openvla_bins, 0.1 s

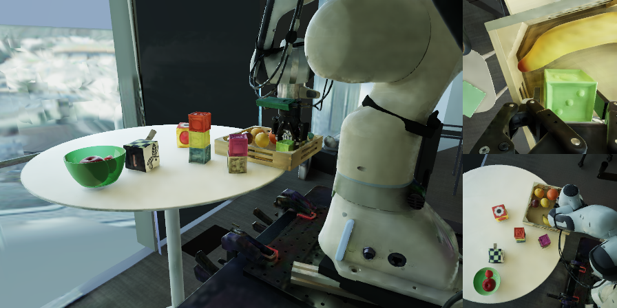R 191 -21 988, 0 95 31, -63 -24 74, 66. Camera 325, 0 -95 -31

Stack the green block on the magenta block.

128 127 130 129 128 128 75
